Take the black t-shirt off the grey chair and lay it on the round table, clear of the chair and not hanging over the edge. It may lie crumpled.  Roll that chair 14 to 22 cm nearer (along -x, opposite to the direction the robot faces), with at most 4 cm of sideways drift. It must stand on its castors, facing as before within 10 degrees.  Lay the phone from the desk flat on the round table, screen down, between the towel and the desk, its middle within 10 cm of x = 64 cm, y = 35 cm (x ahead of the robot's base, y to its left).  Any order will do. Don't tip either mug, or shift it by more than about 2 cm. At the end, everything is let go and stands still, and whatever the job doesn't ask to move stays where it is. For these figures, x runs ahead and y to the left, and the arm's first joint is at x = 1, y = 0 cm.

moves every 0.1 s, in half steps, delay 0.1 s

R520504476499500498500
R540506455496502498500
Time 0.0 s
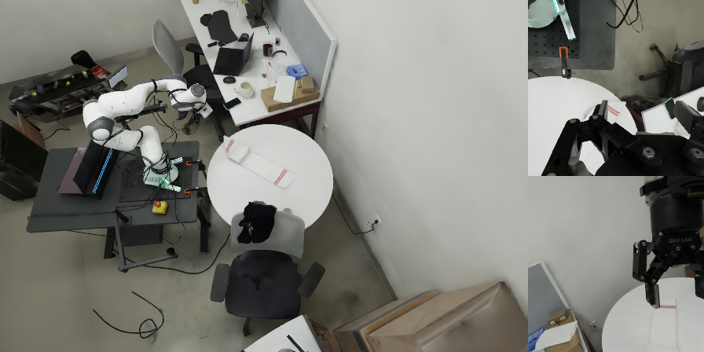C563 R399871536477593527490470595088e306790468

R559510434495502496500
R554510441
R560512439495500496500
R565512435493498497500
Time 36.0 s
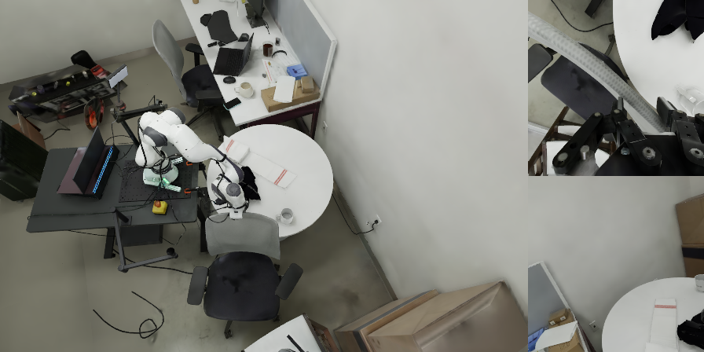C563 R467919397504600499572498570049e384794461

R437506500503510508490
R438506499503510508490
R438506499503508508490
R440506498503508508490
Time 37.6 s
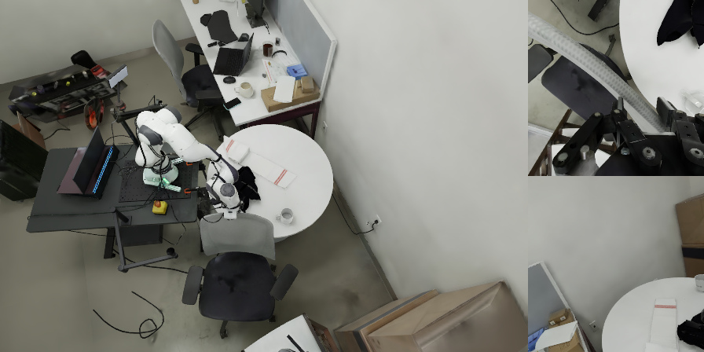C563 R461919396503600499572499569049e380792461

R478506503503506508490
R482506503503506508490
R485506503502506506490
R488506504502506506490
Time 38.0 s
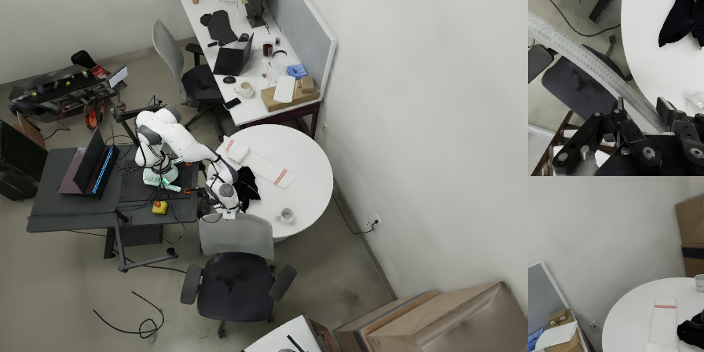C563 R459919396502600499573499568049e380791461

R489506505502506506490
R491506504502506506490
R491506504502504506490
R491506504502504506490
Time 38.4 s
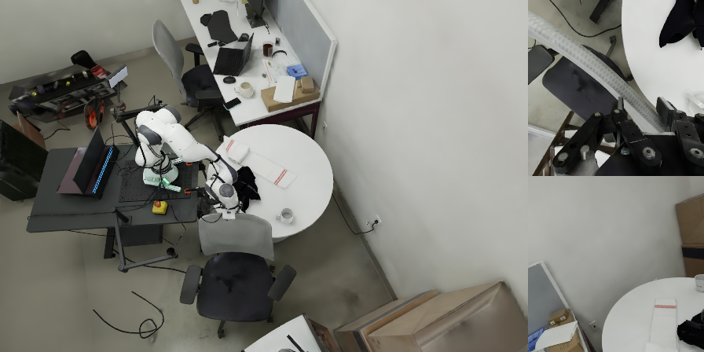C563 R459919396502600499573499568049e380791461

R491506504502504506490
R491506504503504505490
R491506504503504505490
R491506504503504505490
R491506504503504505490
R491506504503504505490
R497506502503504505539
R500506500503504505539
R500506500503504505539
R515502497498498501531
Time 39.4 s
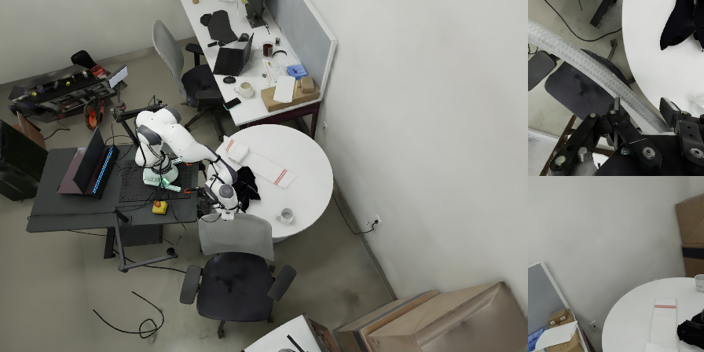C563 R455921396499600501576500565066e380791461

R529494497496494498522
R534490496495492496513
R535446498495490496500
R536402499495490496500
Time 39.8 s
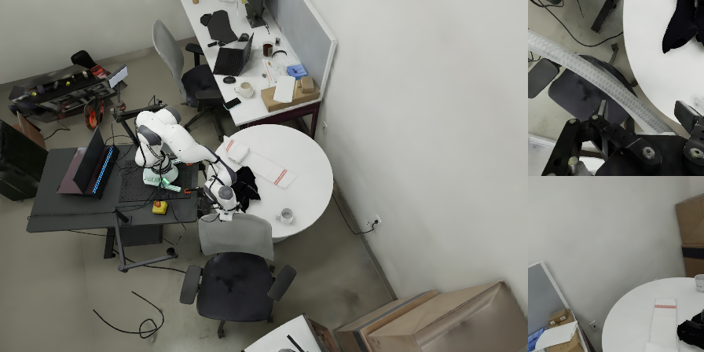C563 R455921396498600501577501564088e378791461

R532362514497490495500
R525338529499492496500
R519370528499492496500
R517412520499494496500
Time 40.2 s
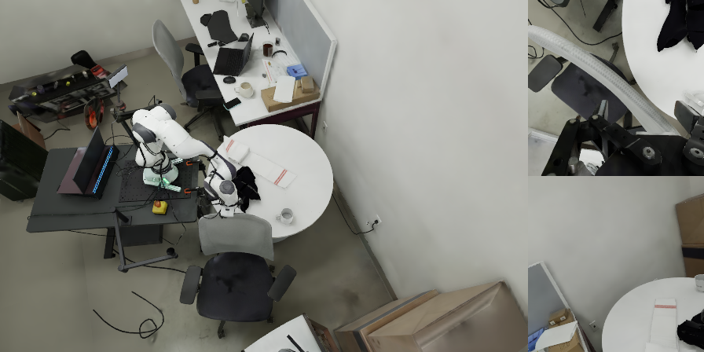C563 R457904399498600501576501564088e373788463

R514456510498494497500
R514482502496494498500
R516490501496492498500
R517490503496492498500
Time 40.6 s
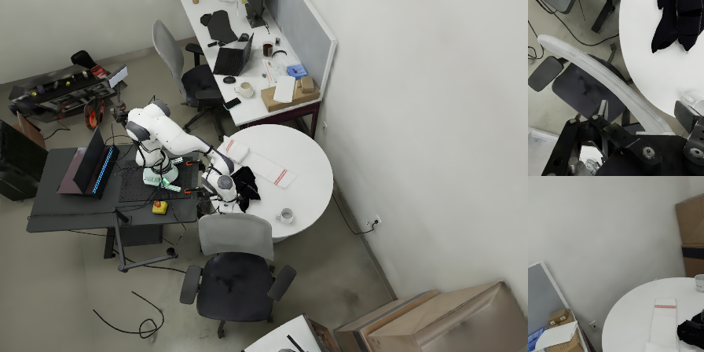C563 R456900400499600501577500564088e368786464

R517490500498494497500
R515490497498494497500
R511490495
R507494493
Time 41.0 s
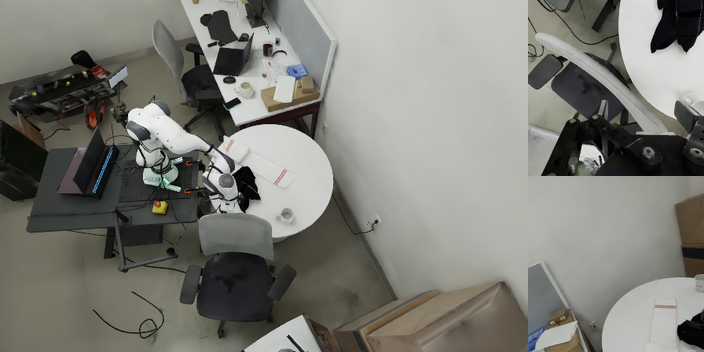C563 R458899401499600501575500566088e369786464

R504496495
R502500496
hold
hold
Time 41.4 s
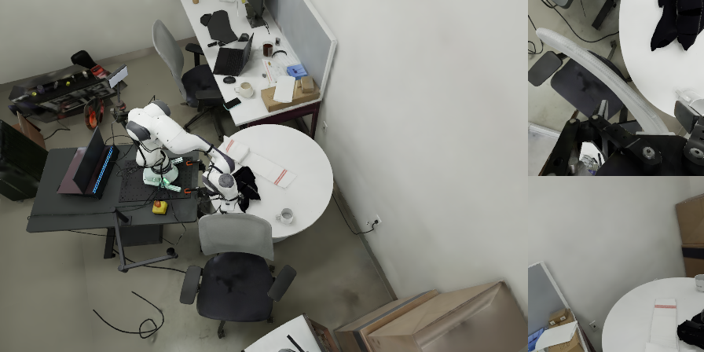C563 R458898400500600500574500567088e369786464

hold
hold
R502504503500498500500e503500500
R509508509497492502500e508502501
R518514519493482507500e518506505
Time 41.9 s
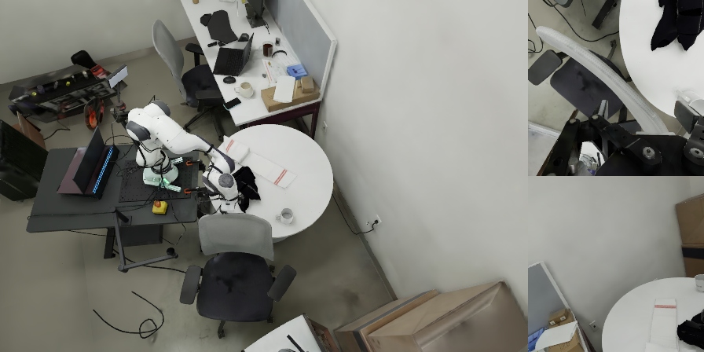C563 R459898400500600500574500568088e369786464

R531522530488468514500e530510508
R546532541483454517500e544514511
R562542554479442522500e559520515
R578550563474430526500e573528520
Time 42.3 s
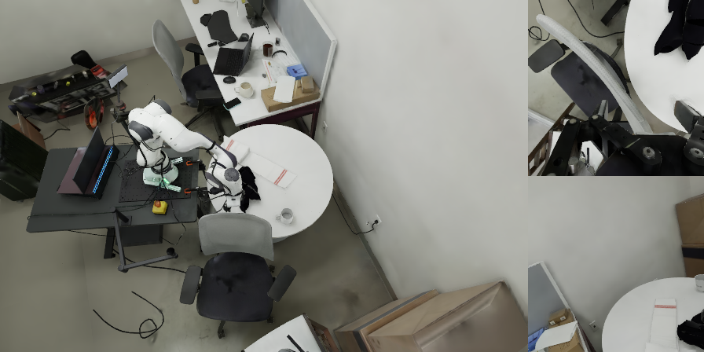C563 R462900405495600494561508579088e371787466

R591556575471418528500e582534526
R602562590467408530500e589540533
R612566607467398533500e592546541
R620570626465390534500e594552547
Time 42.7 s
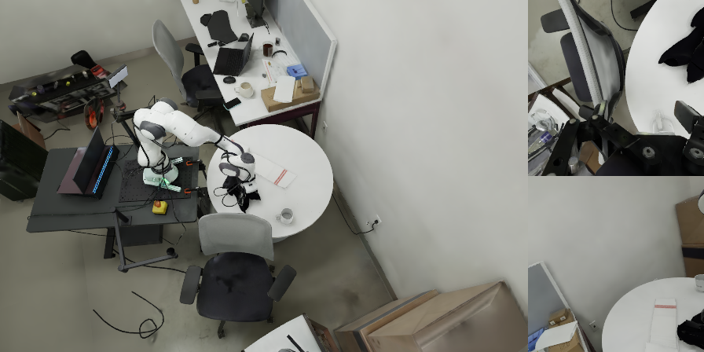C563 R475908420489595472514529595088e381791471

R626574646464384535500e594558554
R631580670461378535500e592564562
R630588697461372535500e591570571
R624594726461368535500e585576577
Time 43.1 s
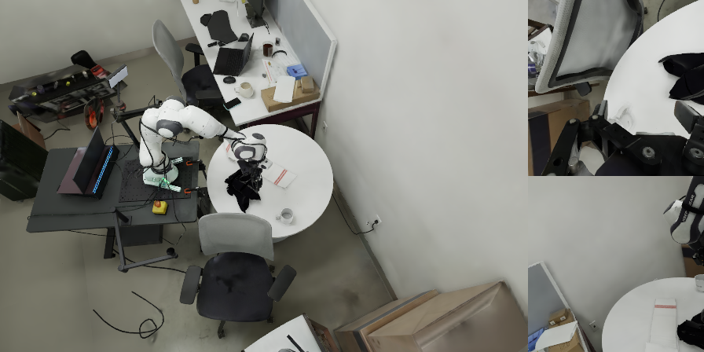C563 R492918446498586449452544576088e392798480

R613600753461364535500e578582584
R580574681473404524500e557564560
R570578698472404522500e552568564
R559580725469394522500e545572568
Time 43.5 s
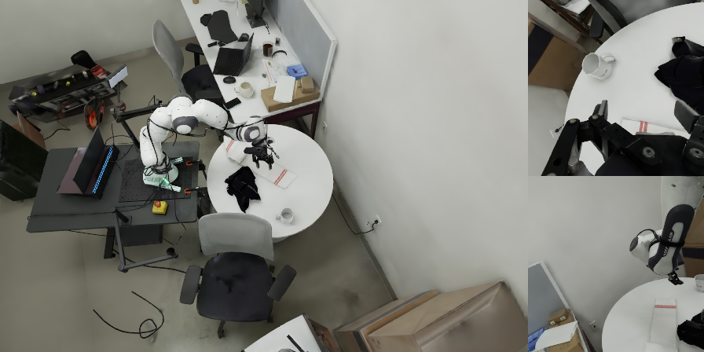C563 R504930480520577440413543526088e401807492

R545594785466376521500e543582582
R528578725475408517500e533568565
R505586748474406516500e527574574
R488588767473398514500e524580576
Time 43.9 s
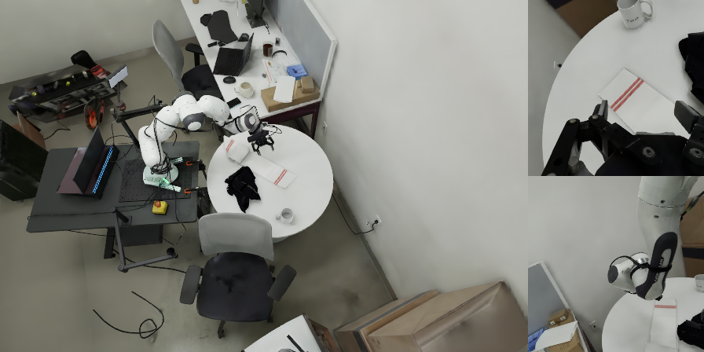C563 R507940514543572446410535474088e404814502

R492568705480420509500e519564555
R463578738480414509500e514572566
R437584763476404507500e507580573
R450564708483426504500e508564553
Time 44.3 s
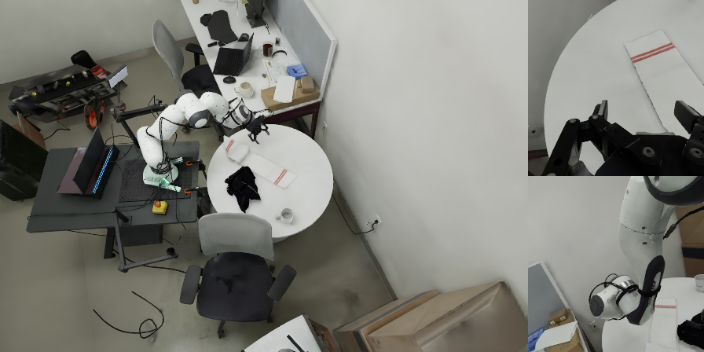C563 R502950549562569462431524432088e406823512

R420572731483420504500e500572563
R396574746482412503500e495578567
R419556688487432502500e497564548
R391562703487430499500e492570555
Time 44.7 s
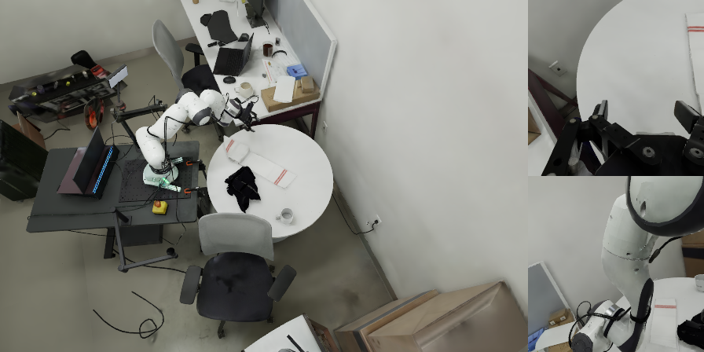C563 R488959584573567485467514407088e404831521

R369562711488424496500e487574555
R338564730488414496500e481580560
R377550669492438499500e485566545
R371548658493442497500e482566544
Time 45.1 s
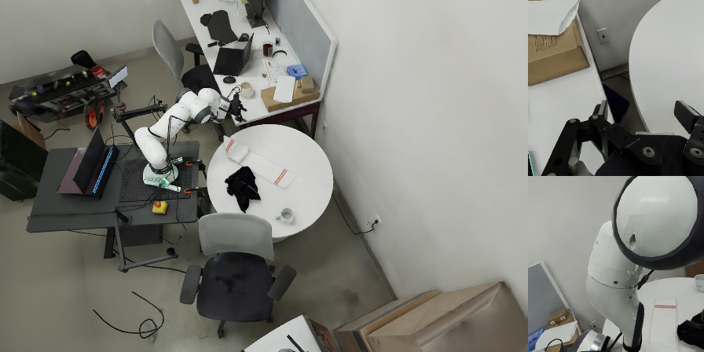C563 R464968617575565513511506401088e401840530

R370540652494442495500e481564540
R353538656495438493500e479566539
R344538648497440495500e476566539
R355536628499448496500e476560536
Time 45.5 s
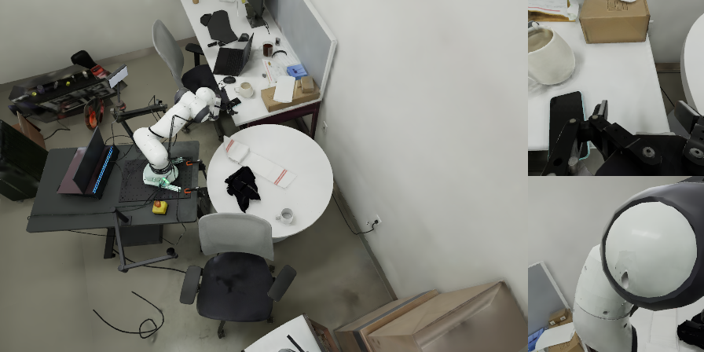C563 R443972638571563533541501409088e397846537

R380530604500458497500e481554528
R410522577502468499500e487544519
R443516554501478502500e495534511
R471510535502488503500e501526504
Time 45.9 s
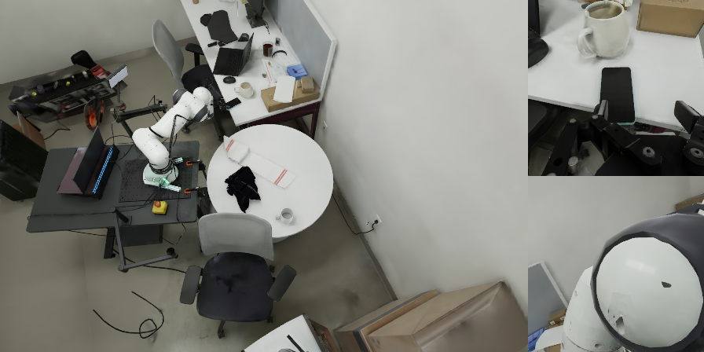C563 R426975650565561545558498418088e394851541

R487508524501494504500
R493506517
R491506516502498506500
R490506514503498505500
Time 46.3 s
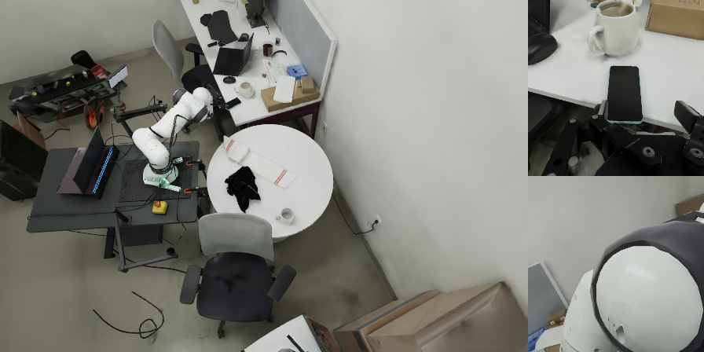C563 R426975651565561546559497420088e393852541

R490508514503500505500
R492508510
R496506508
R500504503
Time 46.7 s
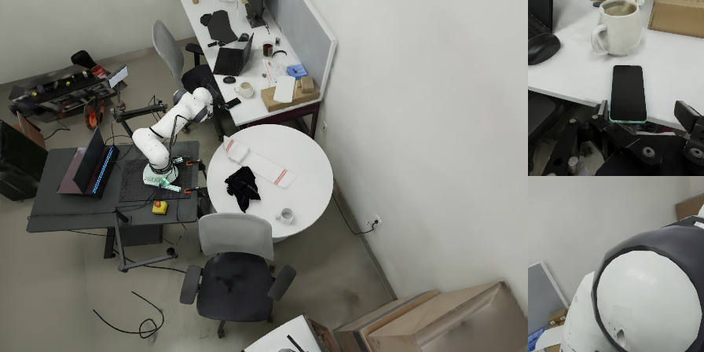C563 R425976652564561547560499420088e393854541

hold
hold
hold
hold
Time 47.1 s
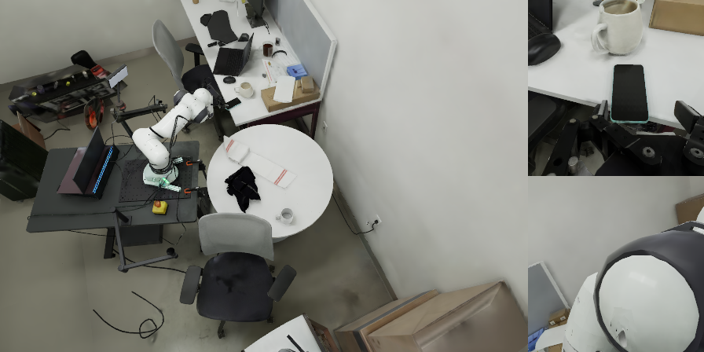C563 R425977653564561547559500420088e394855541

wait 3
R506520505
R516540513
R525558519
R529566524
R525558522
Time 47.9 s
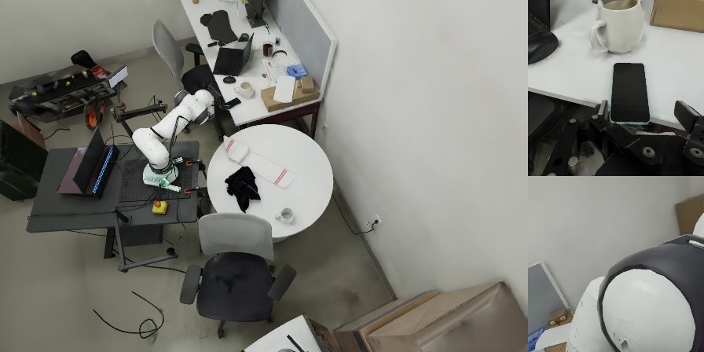C563 R427980653563562547559500420088e394859541

R520552522
R516542523
R512534524
R509524520
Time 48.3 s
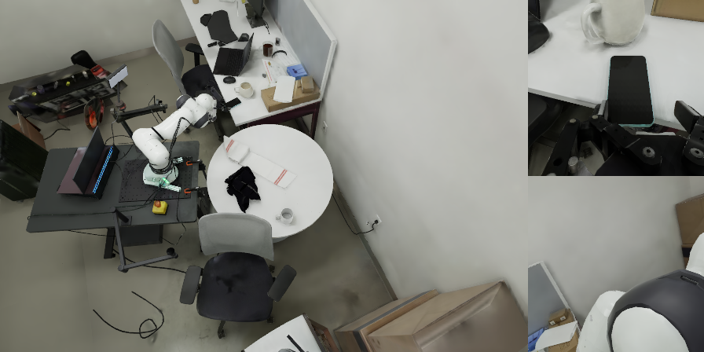C563 R430988655563562546559500419088e393868542

R507520517
R505518514
R505518514
R504516512e473518517
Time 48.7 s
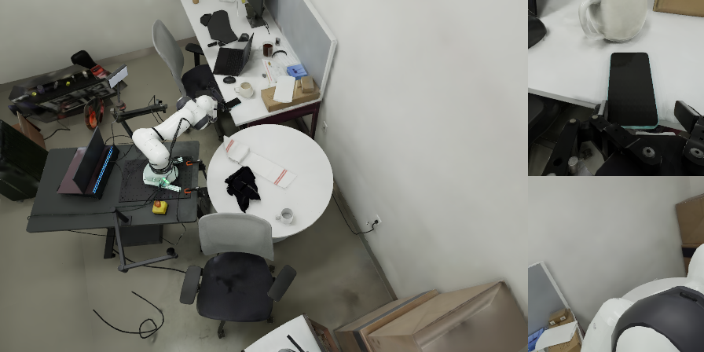C563 R430991656563562546559500419088e392872542

R504514512e471516518
R501512512
R501508512
R500504510503506500500
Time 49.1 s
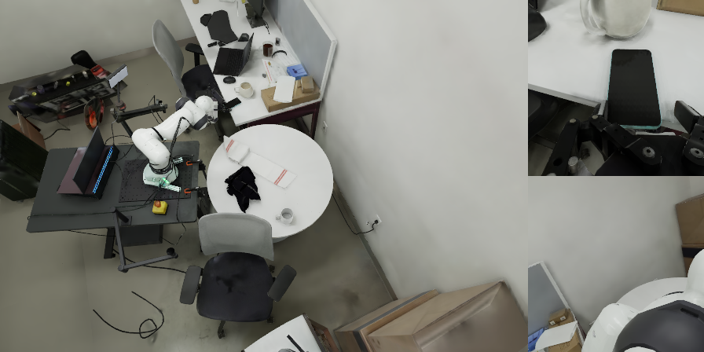C563 R431993656563562547561498421088e390873543

R500502507502506503500
R501502504502506503500
R501500504
R502500503
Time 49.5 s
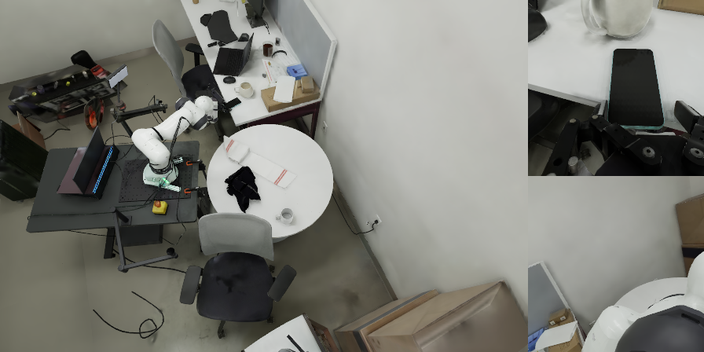C563 R431994657563562547561499420088e390874543

R501500504
R500500503
hold
hold
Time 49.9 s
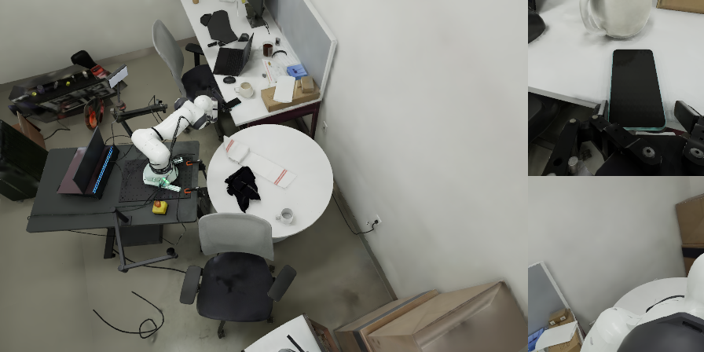C563 R430994657563562546559500419088e389874544

hold
hold
hold
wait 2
R500500500500500500460
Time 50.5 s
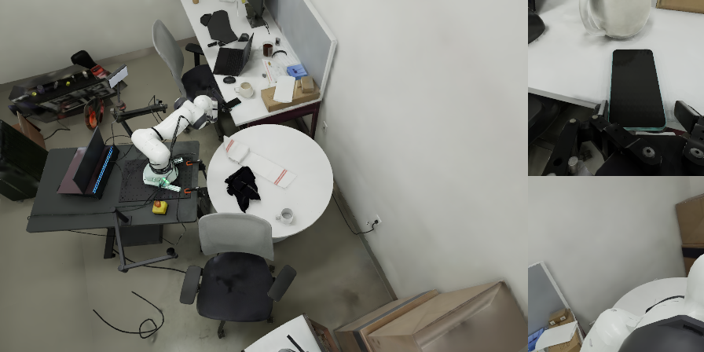C563 R431994657564562546559500419088e388874544

R500500500500500500460
R500500500500500500460
R500500500500500500460
R500500500500500500460
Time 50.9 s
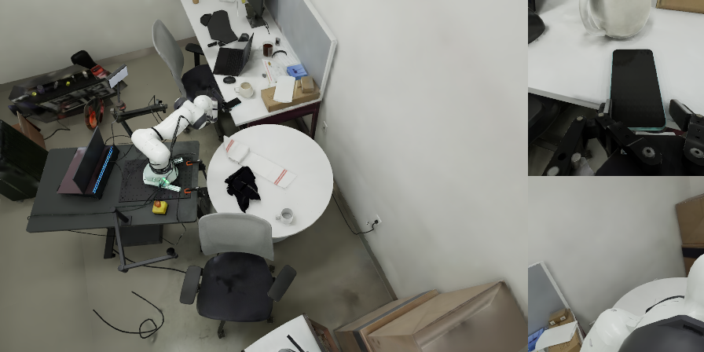C563 R431994657564562546559500419078e388874544

R500500500500500500460
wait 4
R500492500
R500484500
R499468496
R497452492
R494432485
R491414477
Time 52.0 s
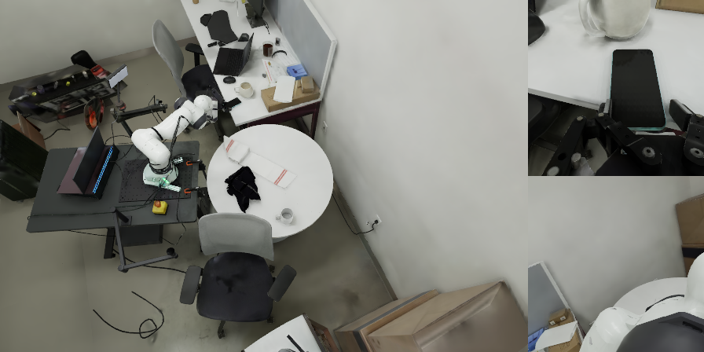C563 R431992657563562547559501419078e389872544

R491422477
R494438477
R495458479
R496472481
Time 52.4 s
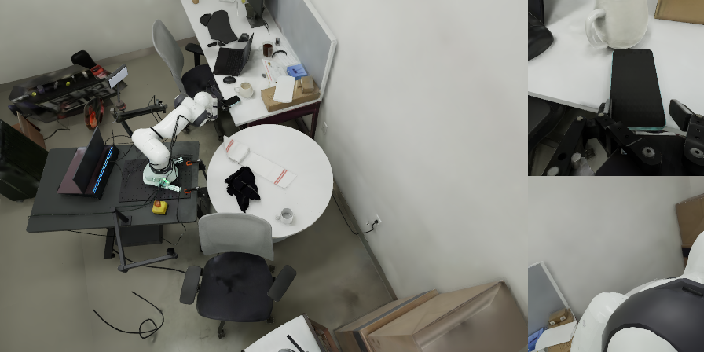C563 R430986656562562548560502420078e391865543

R499478484
R498482487
R495488489
R494496492
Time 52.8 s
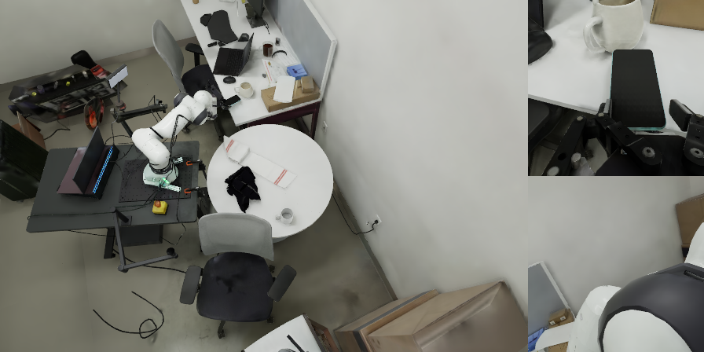C563 R430982655564561547559500419078e392862543

R494502495
R498504497
R500504500
R502504503
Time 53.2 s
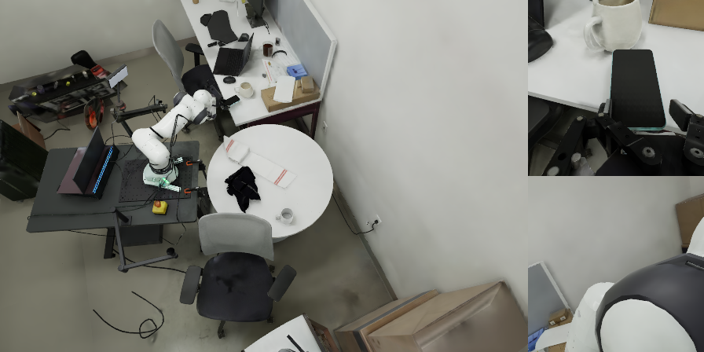C563 R429982654564562546559500419078e392860543

R502502503
R502502503
R502502503
R502502503
R502502503
R502502503
R501502504
R513494494508510504490
R523488484517520510490
R546474461534540520490
R564460438548558527490
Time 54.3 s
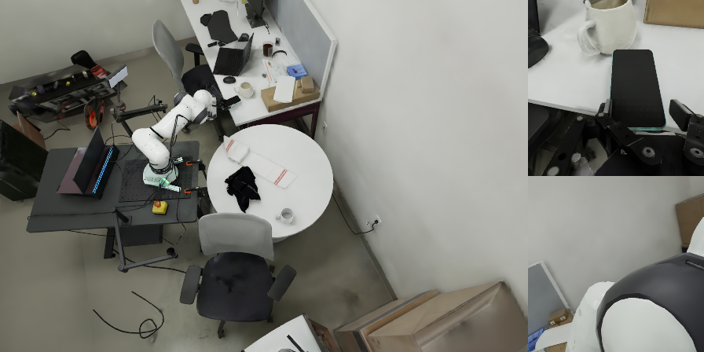C563 R432982653565561545553506416078e393859542

R578444416564574536490
R586434403575584538490
R589432397582588538490
R586434393587590537490
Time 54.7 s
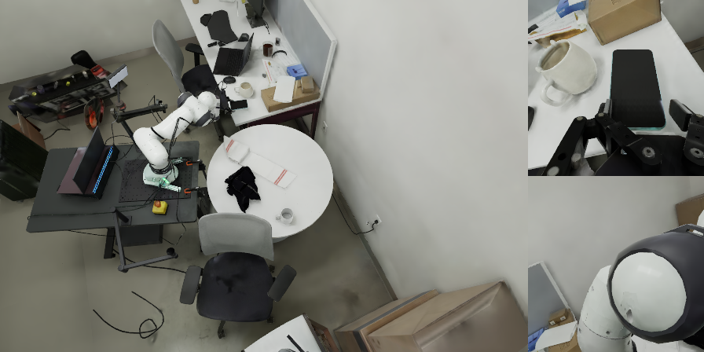C563 R446977642571560537514540409078e400855536

R582440394591590532490
R582444397591588529490
R581450400593588525490
R582454401596588523490
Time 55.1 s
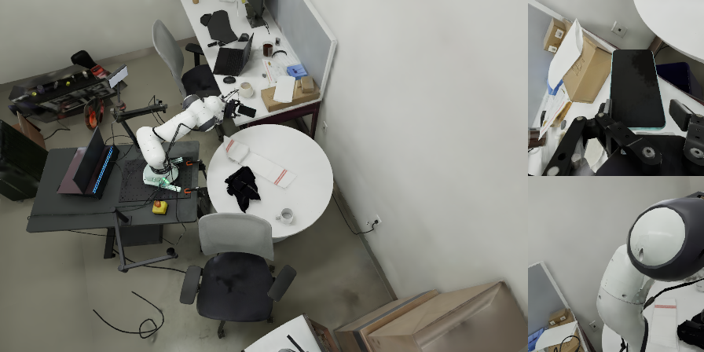C563 R462970626577558527465573442078e409850524

R583458403599588519490
R585464404599588516490
R586470406598586512490
R586478410599586509490
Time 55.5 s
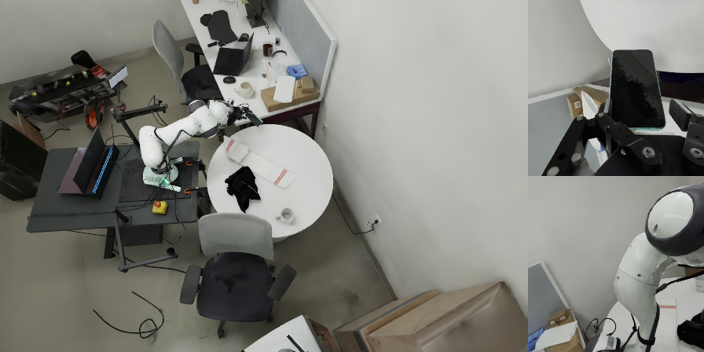C563 R477965610581556516442582505078e416849512

R587488412601586505490
R589498414603586504490
R590506415602586499490
R593510416603586497490
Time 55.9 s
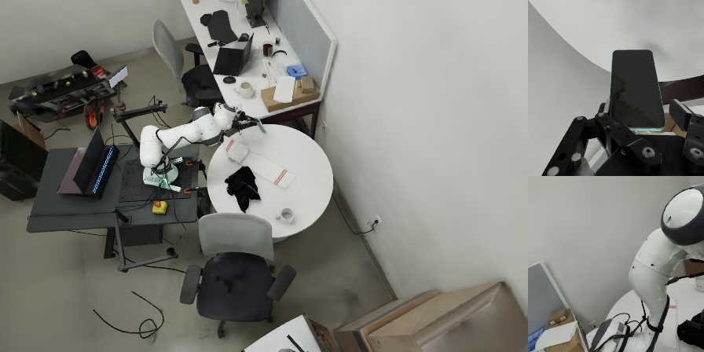C563 R493963592585553504461557573078e421853500

R589512425596580494490
R585512433589572491490
R571512451572558491490
R558510464560548492490e504540485
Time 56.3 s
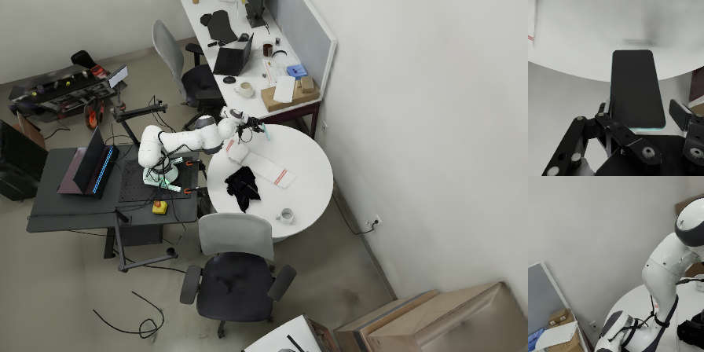C563 R505965580586551495493522597078e423858493

R536516485539530493490e500528507
R521522502521516495490
R508524511509506496490
R504528517
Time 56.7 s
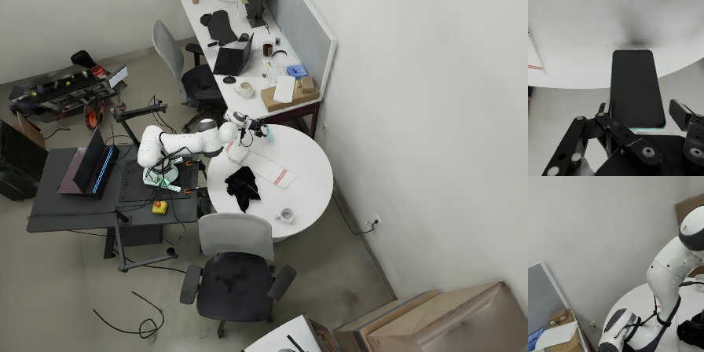C563 R510967575586551491510502599078e424862491

R494524516503500500490e495506528
R487520516501498504490e496496522
R475520517502498510490
R461524517501496516490
